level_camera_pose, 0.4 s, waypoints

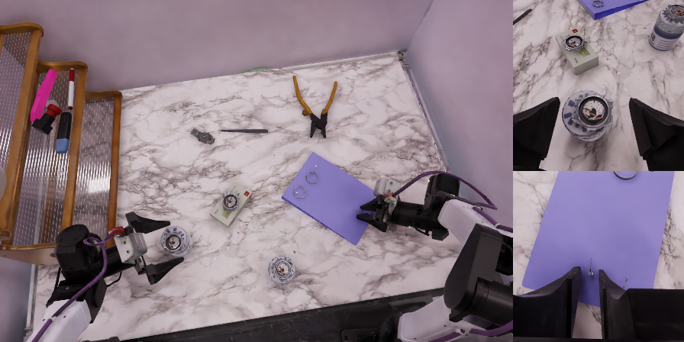R 262 864 249, -82 47 33, 36 -1 93, 21. L -207 790 159, 88 20 42, 43 2 -90, 84. Camera 891, -1 92 39, 100 1 0
R566716312418547533536499593021 L448697290588520542543502410084

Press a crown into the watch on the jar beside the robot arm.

R566716312418547533536499593020 L449697290590522537538500407085
